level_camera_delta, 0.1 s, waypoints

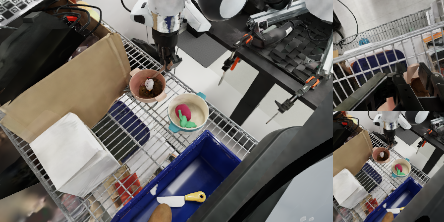R -1 532 440, 0 100 -1, 45 -1 -89, 30. Camera 611, 0 89 45, 100 0 0

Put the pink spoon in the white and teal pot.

R500499499500499501501
